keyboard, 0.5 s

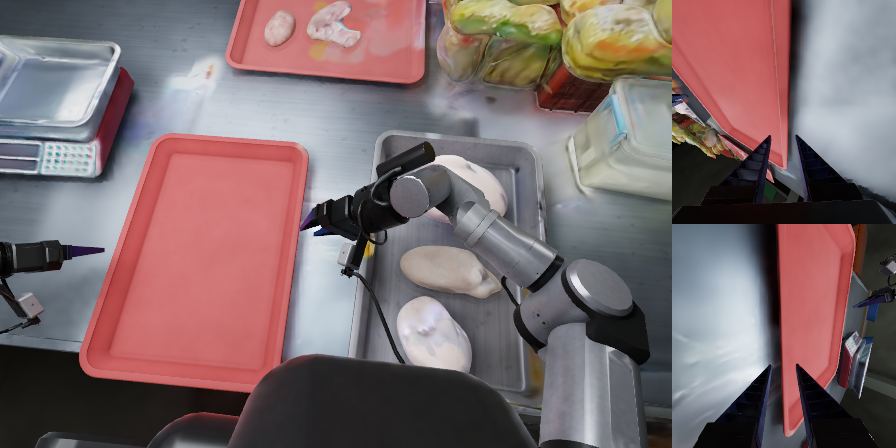R -56 702 266, -71 71 -7, -71 -70 6, 37. L -506 697 218, 50 81 30, -86 50 7, 37. Camera 777, 0 93 37, 100 0 0

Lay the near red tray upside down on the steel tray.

R> a27 f26 s3 x1 L> d16 f31 w13 e1 x1
